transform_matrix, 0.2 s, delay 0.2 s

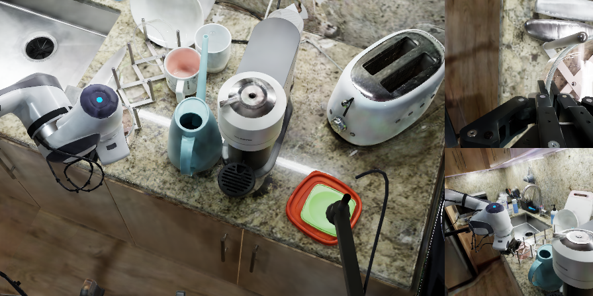R 564 117 56, 22 21 -95, 95 -29 15, 6. Camera -27 -217 1256, 45 3 -89, 7 -100 0
matrix: 0.239 0.946 0.218 0.564 0.934 -0.285 0.213 0.117 0.264 0.153 -0.952 0.056; gripper: 0.006

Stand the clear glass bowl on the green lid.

matrix: 0.239 0.946 0.218 0.560 0.935 -0.285 0.210 0.118 0.261 0.154 -0.953 0.132; gripper: 0.000
